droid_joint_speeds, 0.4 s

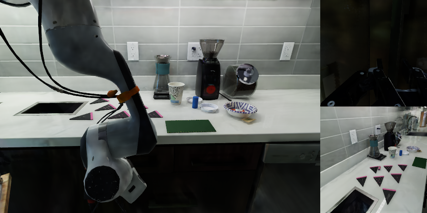R joints 15 36 -21 -140 115 118 -78, 468 86 -121, 44 68 -59, 32 49 81, 34. Camera 261 -426 351, 53 76 -38, 82 -58 0

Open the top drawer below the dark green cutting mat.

[-0.14, -0.10, -0.17, -0.08, -0.31, -0.11, 0.01, 0.53]
